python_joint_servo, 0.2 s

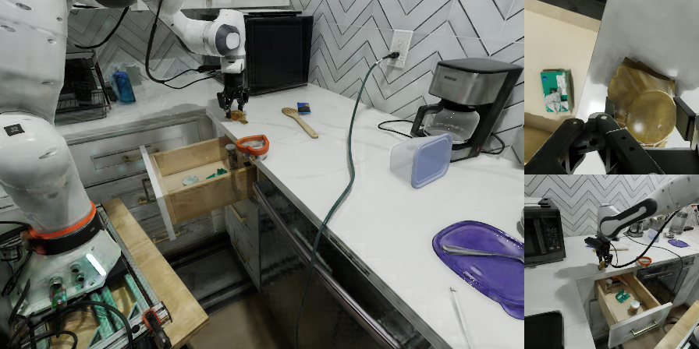R joints 4 23 15 -101 -4 124 107, 616 196 25, -3 3 -100, 100 4 -3, 55. Camera 37 -609 404, 55 62 -56, 74 -67 -1
arm.servo_j([0.067, 0.407, 0.257, -1.769, -0.069, 2.156, 1.862])
arm.gripper.move(0.055)

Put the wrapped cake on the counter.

arm.servo_j([0.084, 0.421, 0.243, -1.761, -0.103, 2.181, 1.901])
